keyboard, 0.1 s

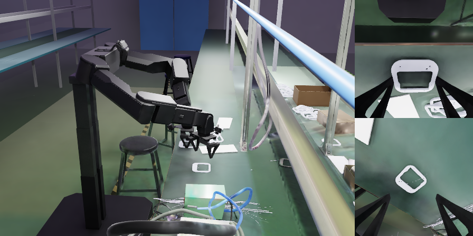R 122 724 1519, 0 100 0, 63 0 -77, 98. L 53 792 1783, 0 100 2, 9 -2 100, 87. Camera 809, 0 34 94, 100 0 0

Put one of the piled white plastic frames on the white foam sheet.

R> z2 L> x7
